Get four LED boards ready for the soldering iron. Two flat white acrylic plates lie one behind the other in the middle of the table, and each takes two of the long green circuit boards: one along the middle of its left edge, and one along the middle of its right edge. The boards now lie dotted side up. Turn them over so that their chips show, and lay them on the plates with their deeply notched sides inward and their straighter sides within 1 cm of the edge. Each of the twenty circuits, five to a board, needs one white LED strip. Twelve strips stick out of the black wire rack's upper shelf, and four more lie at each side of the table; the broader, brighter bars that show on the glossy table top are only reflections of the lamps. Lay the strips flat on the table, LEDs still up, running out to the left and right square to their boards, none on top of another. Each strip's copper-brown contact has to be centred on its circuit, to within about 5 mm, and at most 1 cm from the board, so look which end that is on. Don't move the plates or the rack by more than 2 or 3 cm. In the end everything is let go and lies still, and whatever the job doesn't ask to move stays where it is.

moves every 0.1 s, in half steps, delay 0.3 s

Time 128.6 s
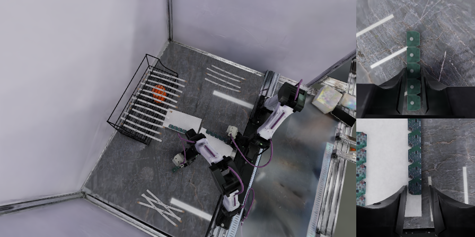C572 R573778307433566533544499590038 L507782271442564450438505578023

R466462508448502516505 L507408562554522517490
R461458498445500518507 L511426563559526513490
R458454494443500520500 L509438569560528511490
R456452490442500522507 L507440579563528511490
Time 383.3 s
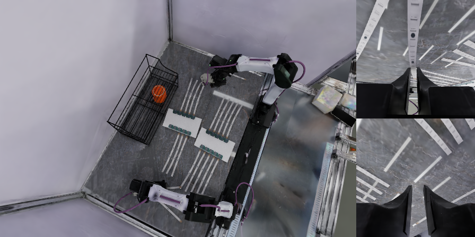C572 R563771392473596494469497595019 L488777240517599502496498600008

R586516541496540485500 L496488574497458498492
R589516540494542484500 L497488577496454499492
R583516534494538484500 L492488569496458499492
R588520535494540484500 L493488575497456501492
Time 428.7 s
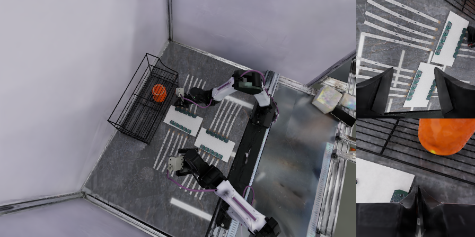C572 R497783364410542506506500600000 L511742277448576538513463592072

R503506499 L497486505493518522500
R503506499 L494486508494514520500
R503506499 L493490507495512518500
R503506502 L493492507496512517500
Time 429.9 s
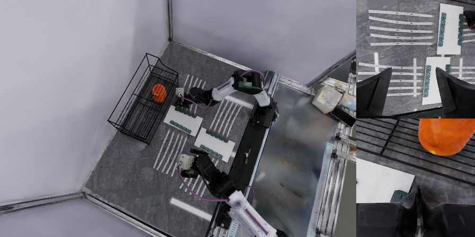C572 R496783364409542506506500600000 L516736274444568546539473588077

R503506499 L489506509
R503506499 L492502504
R503506499 L496498499
R503504499
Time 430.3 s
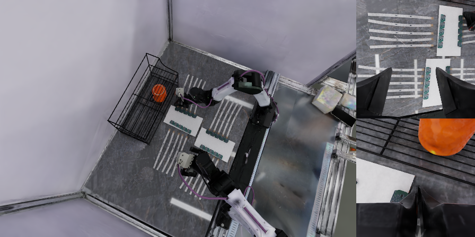C572 R496783364409542506506500600000 L515736276443567546540474588077

R503504499
R503504499
R503504499
R502506497
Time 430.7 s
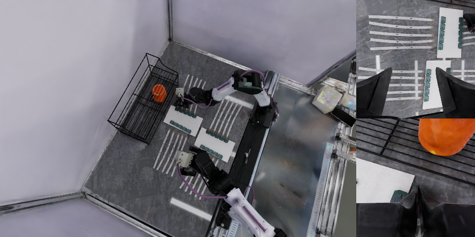C572 R496783364409542506506500600000 L514736276441567546540474588077

R501506496499498497500
R497506491499494497500
R494508484499492497500
R491508482499490497500
R491508477499488497500
R492508473499488497500
R491508470499488497500
R494508472499490497500
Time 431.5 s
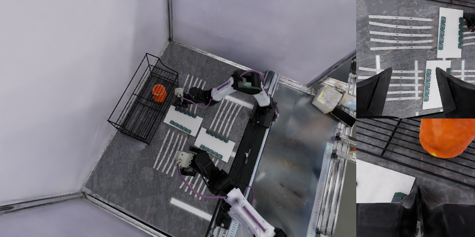C572 R495783364409542505505499600000 L514736276441567546540475588077

R493508471499488497500
R492508468499488497500
R495508468498488496500
R495508468498488496500
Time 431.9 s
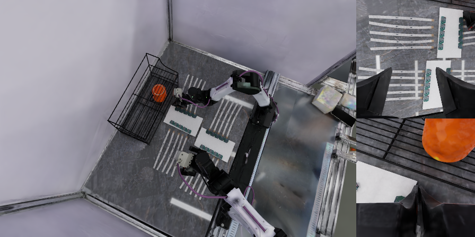C572 R494783363409542503503499600000 L514736276441567546540475588077

R497508464498488496500
R497508464498488496500
R501508467499490497500
R501508467499490497500
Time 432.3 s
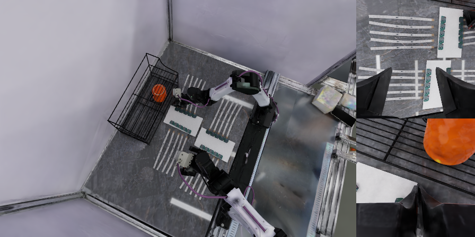C572 R492783363409542502501499600000 L514736276442567546540475588077

R501508467498490499500
R501508467498490499500
R501508469497490498500
R501508469497492498500
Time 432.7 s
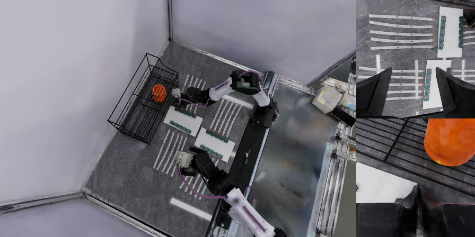C572 R492783363409542501501499600000 L514736276442567546540475588077

R502508475497492498500
R503508481498494496500
R505508489
R505508496
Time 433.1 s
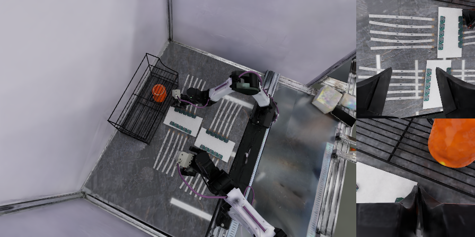C572 R492783361409542500499498600000 L514736276442567546540475588077

R505508496
R505506496
R504506498
R504504498
R504504498
R504504498
R504504501
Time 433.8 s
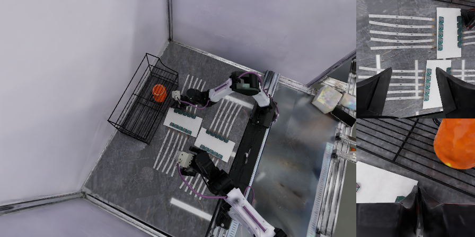C572 R491783359409542498497498600000 L514736276442567546540475588077

R504504501
R504504501
R504504501
R504504501
R503504499
R503504499
R503504499
R502504497
R502504494
R498504492
R499504490
R498504489
R498504492
R499504494
R499504494
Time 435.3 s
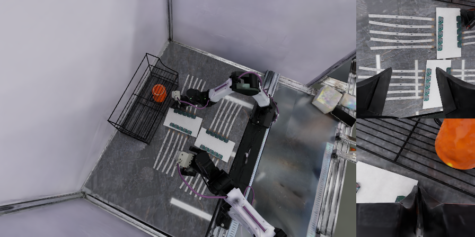C572 R491783359409542497496499600000 L514736276442567546540475588077

R501504496
R501504496
R499504497
R499504497
R499504497
R499504497
R499504497
R499504497
R499504497
R499504497
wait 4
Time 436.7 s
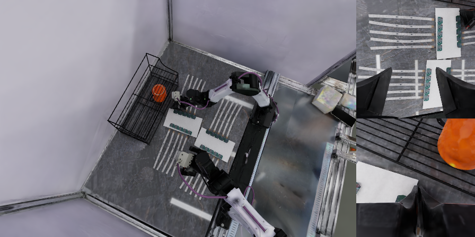C572 R491783358409542496496500600000 L515736276442567546540475588077

R499504502
hold
R502500504 L499514519499500502500
R503496507 L497530537495500504500
R507488507 L494548559491500506490
R510480507 L491564571490498508490
R514472507 L485570572490494508492
R513470509 L483550554494492508500
R518454512502504501500 L482550553495490511491
R519438518502508504500 L481550557495490511491
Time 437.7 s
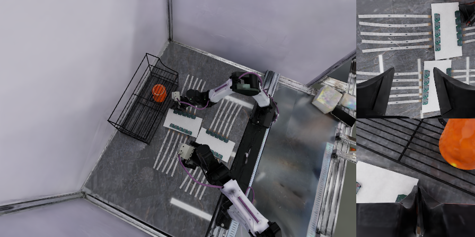C572 R492783357410543496495500600000 L516742284443569545544479587068

R523422520502510504500 L483558568494490513493
R512422525503510509500 L485546555495492511500
R514408536505516511500 L482536560498492513491
R518394546506522513500 L477526567502490516491
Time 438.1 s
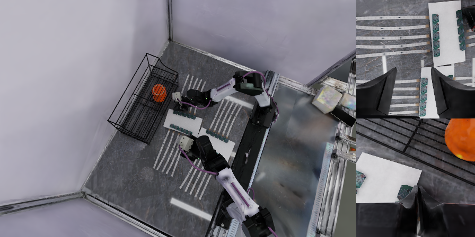C572 R496783355414550493494502600000 L515751292441570542545485588060

R527382549507528512500 L477536581499492516493
R507380550508528517500 L483536565498492513500
R504378555510532521500 L484540559497492512491
R510388560511534519500 L483538561498490513491
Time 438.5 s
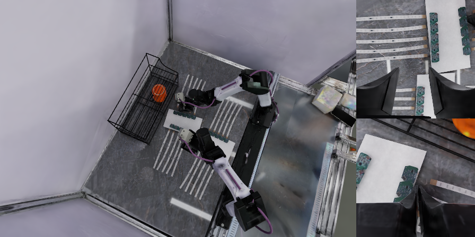C572 R505783354420560493495506600000 L515759301439570538545491589051

R525394563512538515500 L482542574497492515494
R509396562513534521500 L486538560497492512500
R514394562511538519500 L488536547495492511495
R524400564512540515500 L486526539498492511495
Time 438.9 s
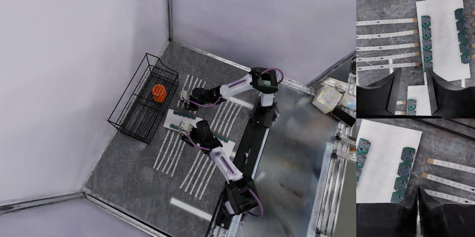C572 R514779355427568498503507600000 L514766311437569536545495589042

R530404563513540513500 L486522539498492511500
R528402562513540513500 L491520525499494509500
R519408561513538516500 L495514511498494506500
R515418560513534516500 L493506503500494507500
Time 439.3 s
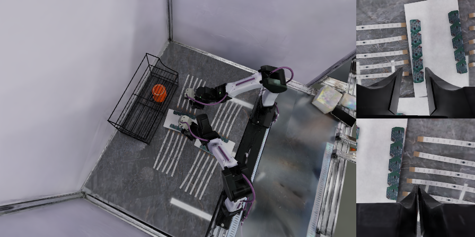C572 R524776357434575505514506599000 L513772319435568534545499589038

R509422559514532519500 L494504501501492506500
R498424557514528522500 L494504501501494506500
R482424555515524527500 L494504501499494504500
R474424553517522528500 L496506502499494504500
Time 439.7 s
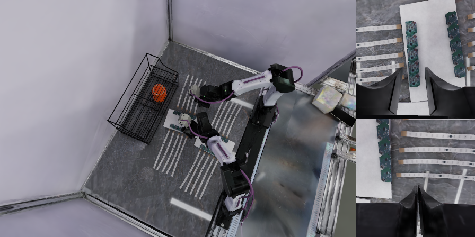C572 R534773359442581512525504597000 L512774321434567533545500589038

R472424553516522530500 L497506501
R471424555516522530500
R469420554517522533500
R468420555517520533500
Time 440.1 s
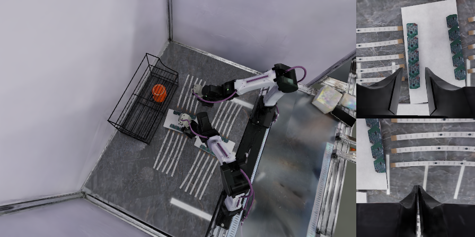C572 R539772360448584514530502595000 L512774321432566532543501590038

R466422554517520533500
R462426554517518533500
R456428552518518534500
R451428552517516536500
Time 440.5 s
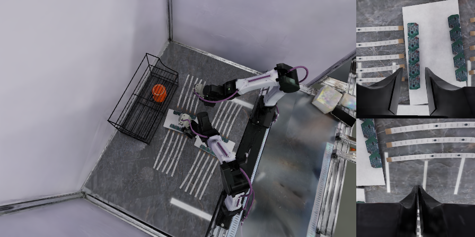C572 R542771360451586516533501594000 L512774321431565531542501591038

R447426551519516537500
R444426551518514538500
R444426551518514538500
R443428546518512538500
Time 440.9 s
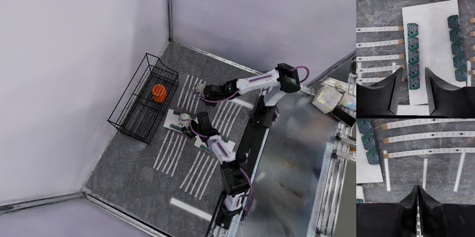C572 R544772360453587516534501594000 L512774321431565531542501591038

R446440541514510533500
R454458529511508527500
R462472518507504519500
R467480507504500515500
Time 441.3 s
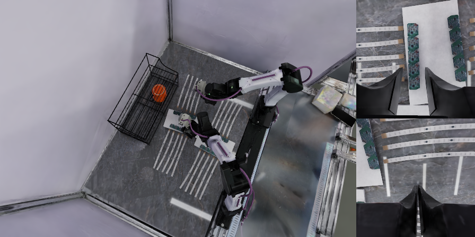C572 R543767363448583521538499593000 L512774321431565531542501591038

R474484502502498511500
R481490499500498507500
R491496499
R498502496
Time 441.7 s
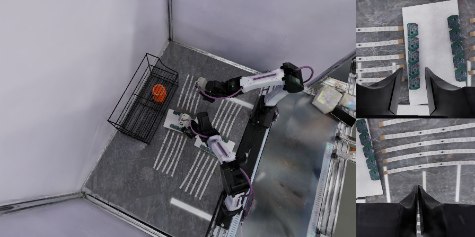C572 R539763366443578526541499591000 L512774321431565531542501591038

R502506497
R504508498
R504506498
R504506498
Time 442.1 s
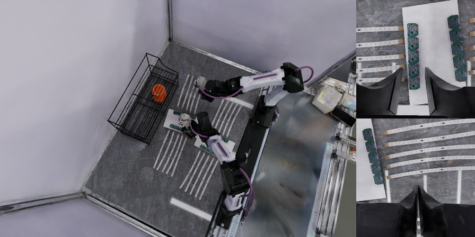C572 R537762367440575527540500591000 L512774321431565531542501591038

R502506497
R502506497
R502506497
R505506496
R504506498
R504506498
R504504498
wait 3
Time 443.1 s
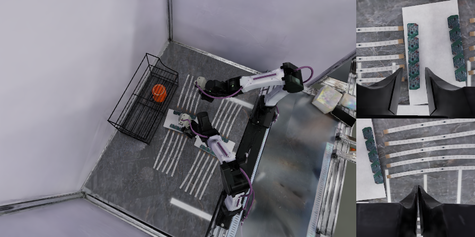C572 R537762366441576526540500592000 L512774321431565531542501591038

hold
R503506514499498497500 L504516498
R506514531497498493500 L505532496500496500500
R513524557496496485500 L505538496
R514534572493494481500 L507546493
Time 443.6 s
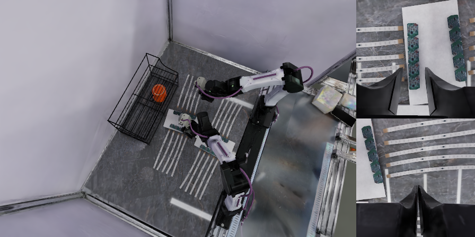C572 R537762366441576526540500592000 L512774321431565531542501591038

R513532567492490480500 L508548488
R514530565492488480500 L509546487
R515530563490484479500 L508544484494498498500
R515528560492484480500 L509542482494498498500
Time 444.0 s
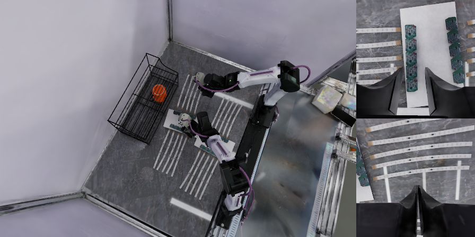C572 R539766376447581525542500591000 L511775322431565532542499591038

R517532564490486479500 L511542481494498498500
R520536564491484477500 L511540481494498498500
R518532560490486479500 L511538481494498498500
R520532557490486479500 L511538481492498497500
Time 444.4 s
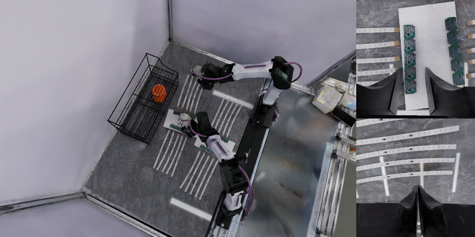C572 R541771388455587520540499592000 L511776323431564533542499591038

R519526547491486482500 L511538481492498497500
R516522537492486483500 L509534482491498499500
R514520529493488486500 L506522487
R514516522493490488500 L501504496
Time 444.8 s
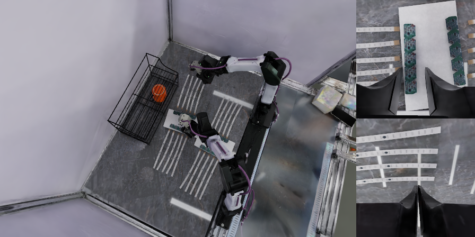C572 R543776400463592516537499593000 L512778322431564532541499591038

R511512512494492491500 L497498498
R511510509494494491500 L497498498
R509508508494494494500 L497498498
R508510510494494494500 L497498498
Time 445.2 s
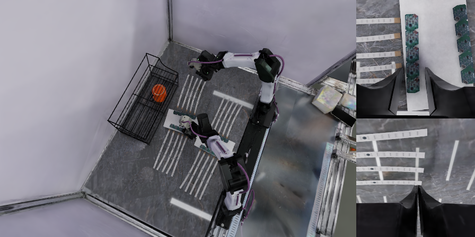C572 R544779406468594512534499594000 L513781321431566531541501591038

R509510511494496494500
R507510512494496494500
R507508507494496494500
R506506502496496495500
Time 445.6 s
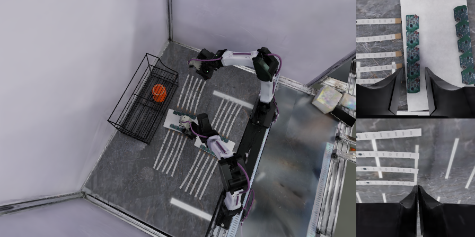C572 R545780408471595511533499594000 L513781321431566530541501591038

R507504497495496497500
R504504493
R503502495
R503504495
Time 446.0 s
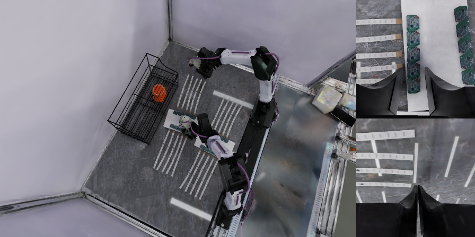C572 R546780410472596510532500595000 L513781320431565530541501591038

R503504495
R502502497
hold
hold
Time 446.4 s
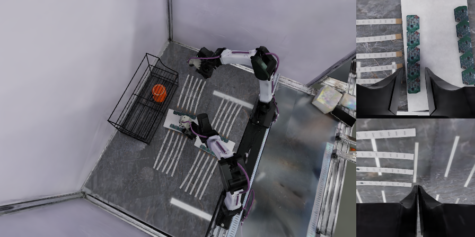C572 R546781410473596509531500595000 L513781320431565530541501591038

hold
hold
hold
R500504500 L500500500
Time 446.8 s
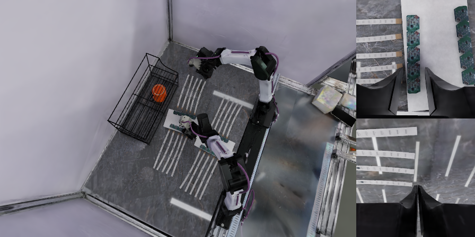C572 R546781410473596508531501595000 L513781320431565530541501591038

R500508500 L500502500
R501514498 L500502500500500500462
R501522498 L500502500500500500462
R501526496 L500502500500500500475
R502530494500498500500 L500502500500500500478
R505528489 L500502500500500500478
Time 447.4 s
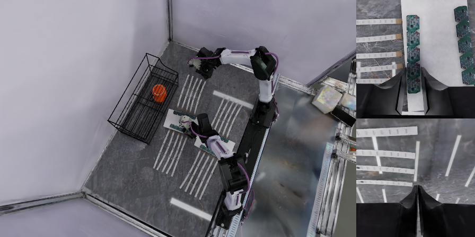C572 R546781410473596507531501595000 L513781320431565530541501591024

R506524484 L500502500500500500478
R503520481 L500500500
R502516479 L498498499
R502514479 L496498499500496500490
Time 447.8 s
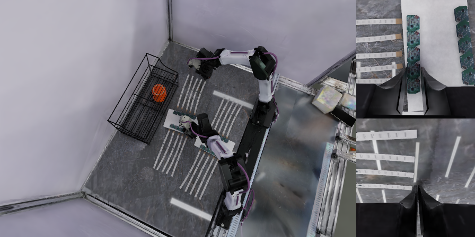C572 R545783410472596508531501595000 L513781320431565530541501591023

R502514479 L492500497500494500490
R502514479 L489500498500492500490
R502514482 L488500497500492500490
R502514482 L491498499500494500490
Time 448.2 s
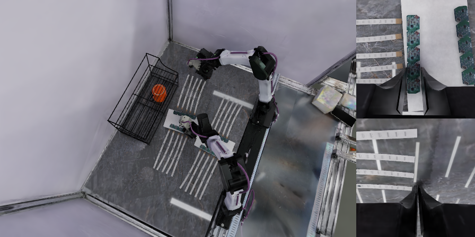C572 R546783410472596508531501595000 L512781320431565530541501591023

R503512481 L493498500
R503512481 L494498501
R502510482 L494500501
R498502492 L494498501
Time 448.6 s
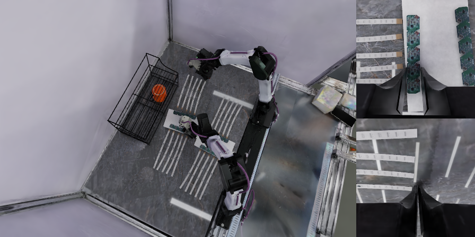C572 R546784410472596508531501595000 L512781320430565529540501592023

R500502493 L496500499
R500502493 L496500499
R500502493
R500502493
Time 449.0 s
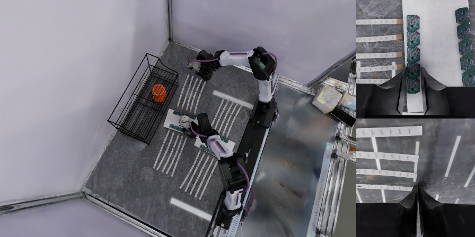C572 R546785409473596508530501595000 L512781321430565529539502592023

R502502494
R502502494
R502502497
R503502495
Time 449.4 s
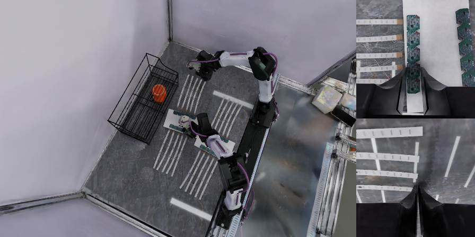C572 R546785408473596509530500595000 L512781321430565528538501592023

R502502497
R502502497
R502502497
R502502497
R502502497
R502502497
R503502495
R504502493 L498498499
R506504492 L498500499
R507504490 L497500498
R506504487
R506504484 L497500498
R506504484
R506504487
R506504492
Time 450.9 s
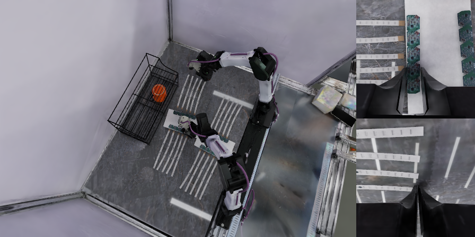C572 R546785408472596509530500595000 L511781320429565528537501593023

R506504494
R508504496 L504500501
R508504496 L504500501
R508504496 L504500501
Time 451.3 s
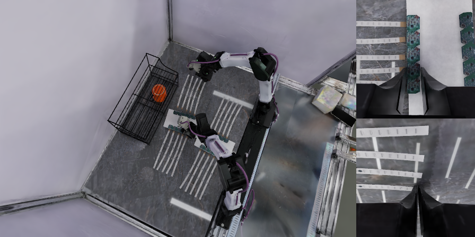C572 R545785407472596508530501595000 L510781320429565527537501593023

R507504497 L504500501
R507504497 L504500501
R507504497 L504500501
R507504497 L504500501
R506502499 L504500501
R506502499 L504500501
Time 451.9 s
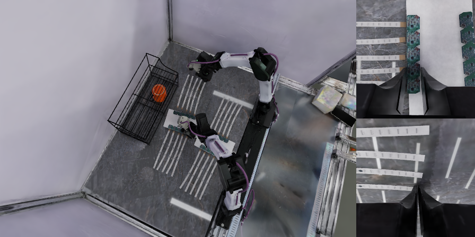C572 R545785406471596508530501595000 L510781320429565527537502593023

R504502498 L504500501
R504502498
R503502499
R503502499
R504502501
R504502501
R504502501
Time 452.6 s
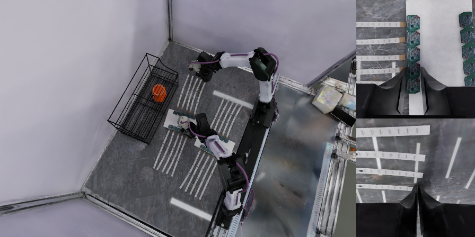C572 R545785406471596508530501595000 L510781320429565528538502593023

R504502501
R505500503
R507498507
R508488513 L504498501
R507480519 L506498502
R494480530 L504498501
R478480543 L506498499
R469480549505502503500 L504498501
R458482556509502508500 L506498499
R457484558512502511500 L504498501
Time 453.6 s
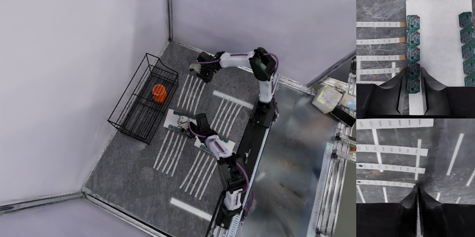C572 R547785405476597505530503595000 L510781320429565528538501593023

R458490556511502512500 L504498501
R461498551513502513500 L506498499
R466498544513502513500 L506498499
R464500539513502513500 L504498498
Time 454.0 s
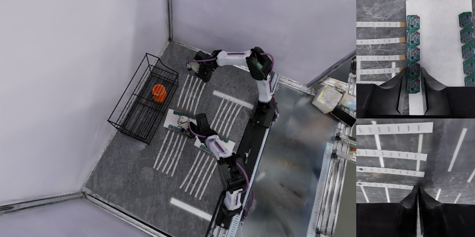C572 R546785406479598502530504595000 L510781320429565528538501593023

R464500536513502513500 L503498499
R463500533513502513500 L503498499
R463500530513502513500 L503498499
R462500525513502513500 L503498499
R460500524513502513500
